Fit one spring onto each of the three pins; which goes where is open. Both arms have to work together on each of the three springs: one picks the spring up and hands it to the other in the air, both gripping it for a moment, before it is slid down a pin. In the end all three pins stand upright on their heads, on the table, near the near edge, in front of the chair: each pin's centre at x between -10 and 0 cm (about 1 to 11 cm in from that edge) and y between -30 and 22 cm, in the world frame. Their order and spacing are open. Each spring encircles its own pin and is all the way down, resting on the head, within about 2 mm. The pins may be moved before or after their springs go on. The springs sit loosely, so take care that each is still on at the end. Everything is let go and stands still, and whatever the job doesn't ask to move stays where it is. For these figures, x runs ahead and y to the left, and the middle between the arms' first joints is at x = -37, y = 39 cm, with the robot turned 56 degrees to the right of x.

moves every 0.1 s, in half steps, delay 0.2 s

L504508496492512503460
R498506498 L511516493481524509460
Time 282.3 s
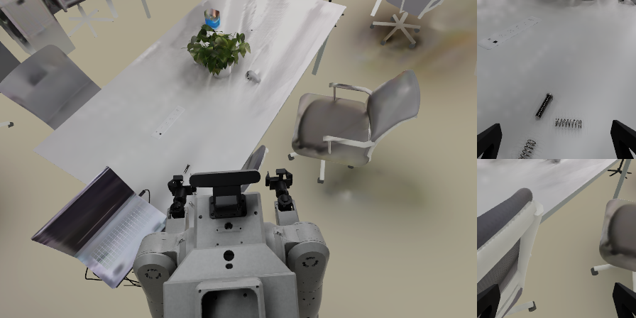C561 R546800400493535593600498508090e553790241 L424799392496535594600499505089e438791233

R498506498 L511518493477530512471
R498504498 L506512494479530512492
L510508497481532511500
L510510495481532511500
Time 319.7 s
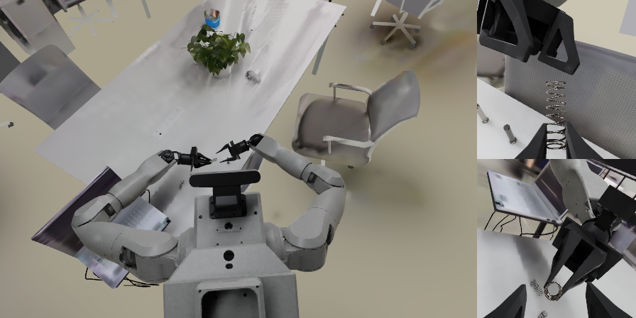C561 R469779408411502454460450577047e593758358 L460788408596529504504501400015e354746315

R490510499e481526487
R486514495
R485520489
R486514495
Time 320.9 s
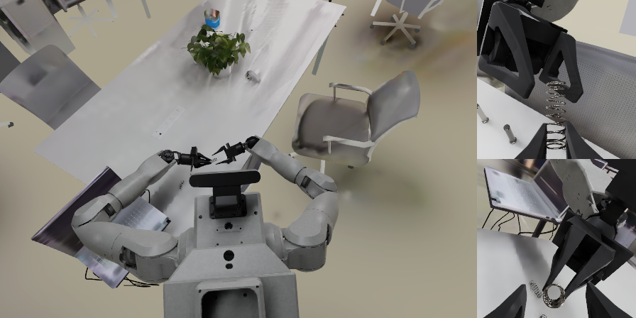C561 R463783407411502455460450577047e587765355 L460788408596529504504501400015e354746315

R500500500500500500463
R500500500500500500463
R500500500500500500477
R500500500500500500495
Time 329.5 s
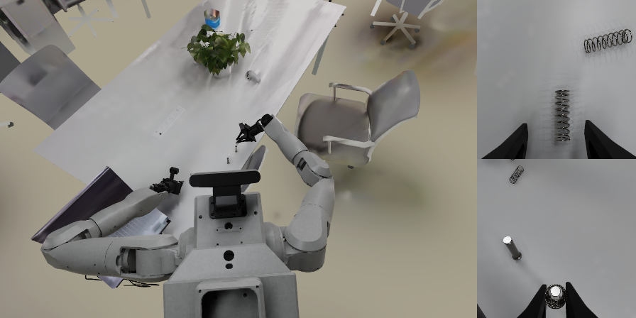C561 R492811454421557480475499597015e579754368 L409829395516582555596500471046e341735288

R496510500
R498512500
R498512498
R498512500
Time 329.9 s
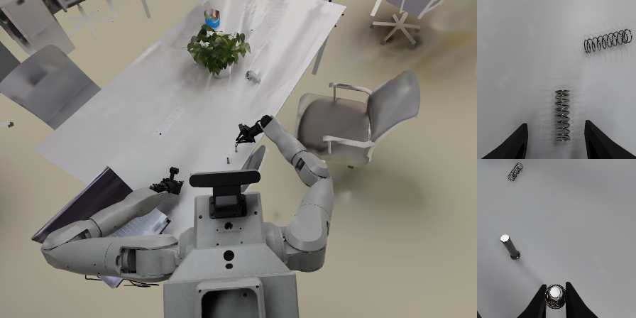C561 R492813454421557480475499597015e578754369 L409829395516582555596500471046e341735288

R498512498
R498512498
R498512498
R498508500
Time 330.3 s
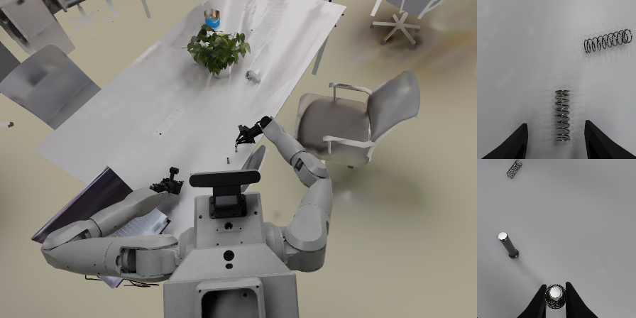C561 R491815453421557480475499597015e577755369 L409829395516582555596500471046e341735288

hold
hold
hold
hold
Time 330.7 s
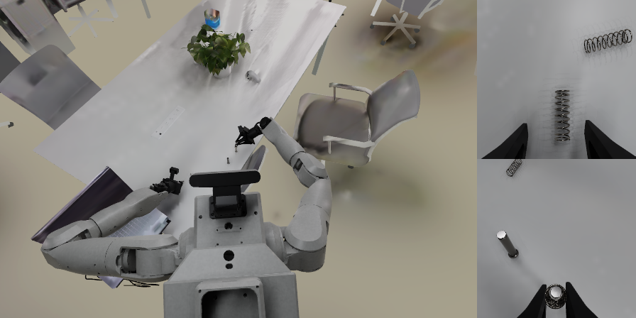C561 R491816453421557480475499597015e576755368 L409829395516582555596500471046e341736288

R498504500500500494500 L504508496
R496508500503500488500 L509516493500502500500
R494514500503500482500 L509526491
R492512499505498480500 L507530492
R494514506505500482500 L502528498
R492516503505500488500 L500524500
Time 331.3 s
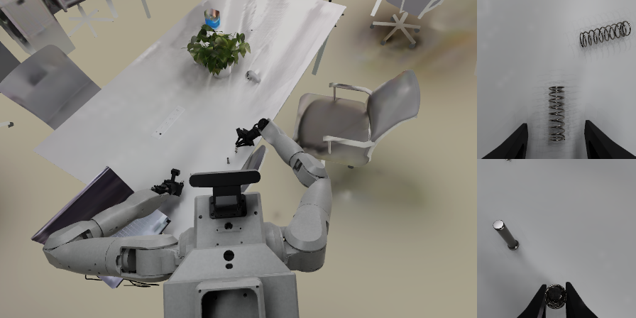C561 R491820452425564480475501597015e576755368 L410831394517582555596501470046e342737288

R494514502503500492500 L500516502
R496514500 L500508500
R498512502 L500504500
R500512504
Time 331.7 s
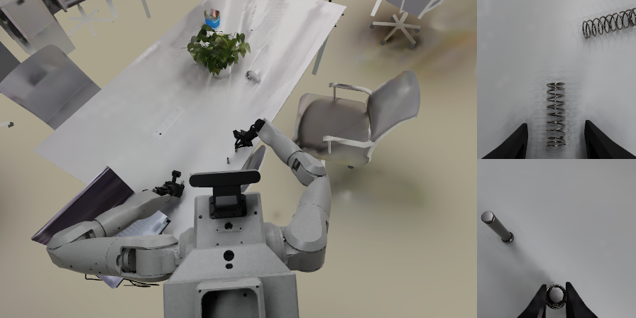C561 R490824452432571482475500597015e575755369 L410836394516582555596500471046e343739288

R500514502500500498500 L500504500
R500514502
R498510500
R498506502 L500502500
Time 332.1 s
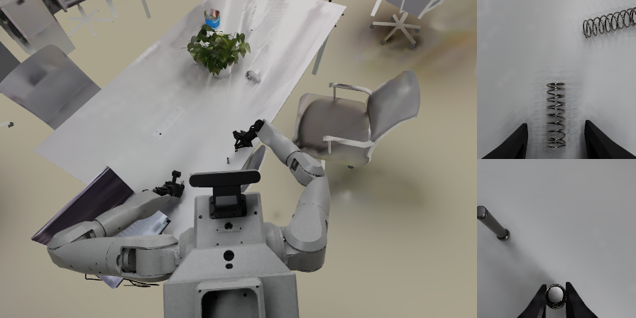C561 R490826453432572482475500597015e573755370 L410837394516582555596500471046e343740288

R500506502 L498504500
R500504500 L498504500
hold
hold
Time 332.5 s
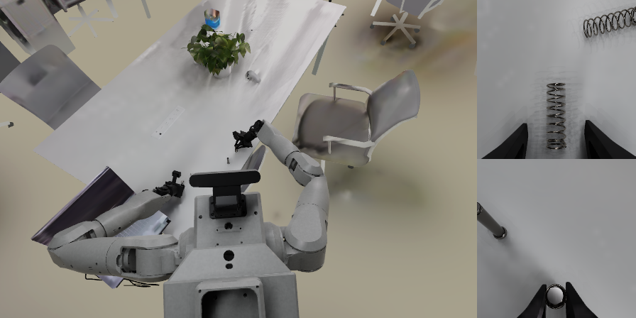C561 R490828453433572482475500597015e572755370 L410837394516582555596501471046e343740288

hold
R500502500500500498533 L502500500500500500463
R500502500500500498533 L502500500500500500463
R500500500500500500522 L500500500500500500477
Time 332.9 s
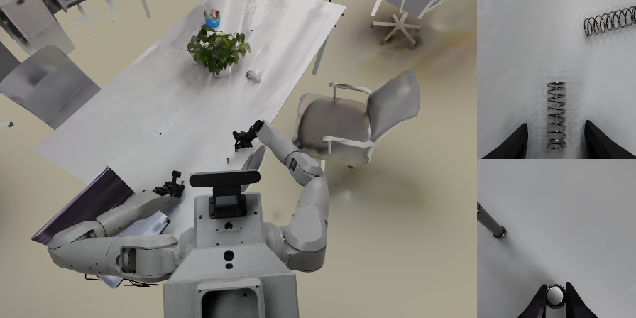C561 R490828453433572483475500597020e572755370 L410837394516582555596500471040e343740288

L500500500500500500495
L498500500500500500495
L500500500500500500495
L500500500500500500504
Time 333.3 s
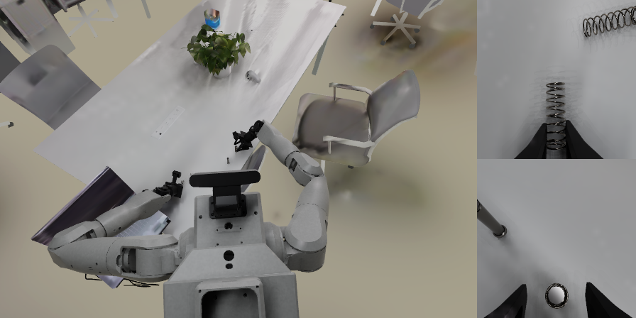C561 R490829453433572482475500597046e572755370 L411837394517582555596500470015e343740288

R504474500 L500484500
R506450502 L500466500502500498500
R508432505 L508450503510502495500
R519428511 L510442507519504491500
R508424503494500504500 L512452507519504491500
R491424487483500509500 L516466501515504493500
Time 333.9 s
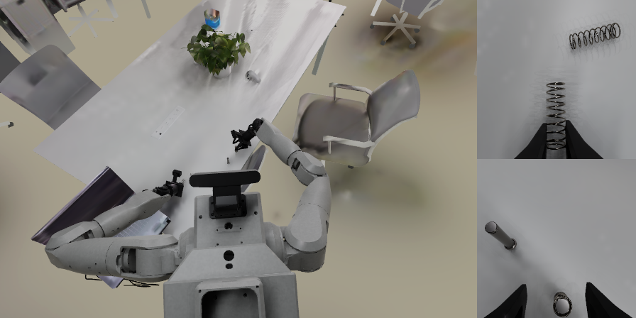C561 R488821452433572482474501597046e575754370 L413831394520579558595498469015e342738287

R478428478479498512500 L520470501513504493500
R485458487487498507500 L514480499508502497500
R477462482490498505500 L512480501508502497500
R464452471483500509500 L518476505512502495500
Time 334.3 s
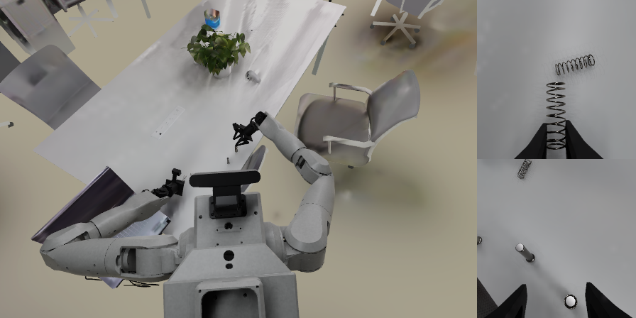C561 R488808449430566474474510596046e579751371 L417824395526571566594497466015e341735286

R455442463479498512500e492512495 L522470506515502493500
R472464476487498507500e492510495 L514480503508502497500
R468476470487498507500 L516480503508502497500
R461474457481498509500 L519476507512502495500
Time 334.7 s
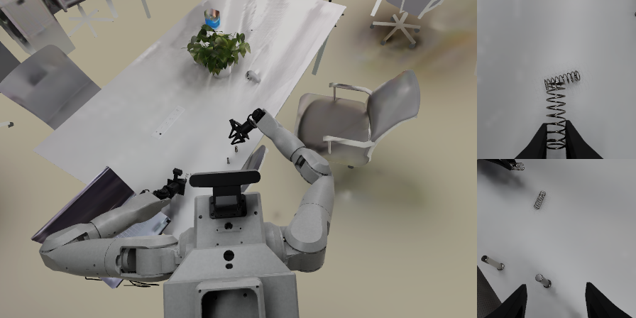C561 R482797446426559468473518595046e578751371 L421820396530564571594496465015e341735285

R453460452477498512500 L525472508515504493500
R466470469487498509500 L518482503508502495500
R464472469487498509500 L518482503508502495500
R459468461481498509500 L524476506510502495500
